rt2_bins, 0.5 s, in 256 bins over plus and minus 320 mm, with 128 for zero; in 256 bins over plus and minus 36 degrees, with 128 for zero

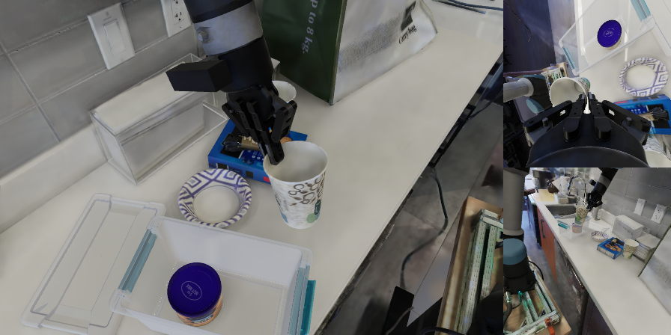R 442 221 250, -45 -2 -90, 89 5 -45, 7. Camera 223 471 607, 46 -44 -77, -69 -72 0

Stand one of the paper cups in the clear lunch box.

0 126 137 129 127 126 131 234
